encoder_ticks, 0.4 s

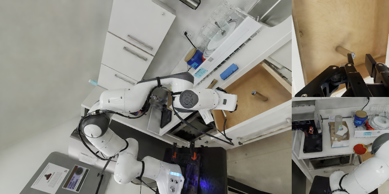R joints -62 29 12 -125 61 153 -34, 408 -404 50, 50 16 -85, 83 20 52, 27. Camera -15 -772 544, 50 85 -15, 30 -34 -89
1340,2375,2180,627,2745,3786,1663,27

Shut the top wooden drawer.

1087,2434,2166,590,2863,3573,1287,0
